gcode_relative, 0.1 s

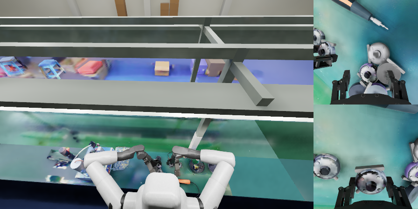R 316 -88 51, -1 13 -99, -23 97 13, 52. L 274 36 86, -11 -49 -86, -47 79 -40, 64. Camera -44 9 1203, 69 4 -72, 5 -100 -1

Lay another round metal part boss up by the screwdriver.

T1 G91 G1 X0.5 Y-0.2 Z-1.9 A-1.7 B0.3 C0.0 S10.3
T2 G91 G1 X0.0 Y2.0 Z-0.4 A0.9 B-0.4 C-0.7 S64.0
